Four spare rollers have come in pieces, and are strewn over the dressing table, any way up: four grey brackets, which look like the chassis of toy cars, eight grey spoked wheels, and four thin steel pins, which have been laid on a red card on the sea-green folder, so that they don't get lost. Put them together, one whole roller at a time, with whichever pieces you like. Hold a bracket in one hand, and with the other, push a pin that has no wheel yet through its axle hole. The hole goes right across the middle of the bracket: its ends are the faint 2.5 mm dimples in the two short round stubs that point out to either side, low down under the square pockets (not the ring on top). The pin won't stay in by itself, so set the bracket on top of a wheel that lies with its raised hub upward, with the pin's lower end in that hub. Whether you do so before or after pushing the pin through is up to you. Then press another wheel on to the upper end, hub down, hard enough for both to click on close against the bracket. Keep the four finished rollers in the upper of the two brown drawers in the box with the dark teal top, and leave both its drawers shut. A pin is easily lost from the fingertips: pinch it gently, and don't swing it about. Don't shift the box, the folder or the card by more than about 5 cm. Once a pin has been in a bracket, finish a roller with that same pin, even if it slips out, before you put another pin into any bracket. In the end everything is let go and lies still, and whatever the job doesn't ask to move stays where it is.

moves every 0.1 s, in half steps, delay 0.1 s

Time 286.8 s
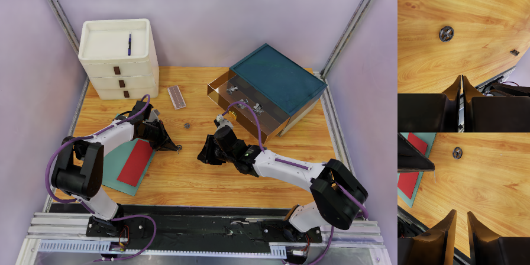C560 R498718351442564550580555522017 L478725365563574522569433528000

R493500492503492503500 L585442519514500455500
R496498495 L570446506511502464500
R497496499 L559452492508504474500
L553460482505504479500
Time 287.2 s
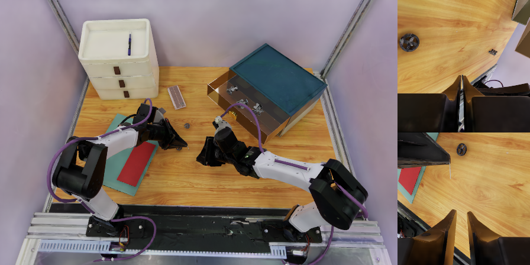C560 R497718350439563548579556526017 L486722366572564527558423527000

L548460479504506482500
L541456484507504483500
L536450488509504484500
L536450488509504484500
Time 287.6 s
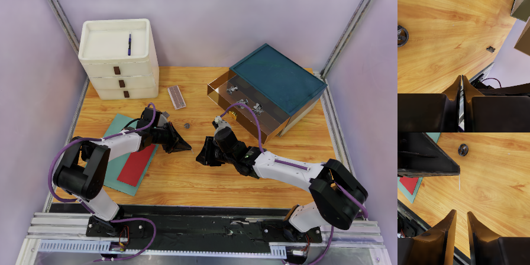C560 R497718350439563548578556526017 L489724363574563525556422529000

L536448488512504485500
L535452490510504486500
L530454494511504488500
L525456498511504488500
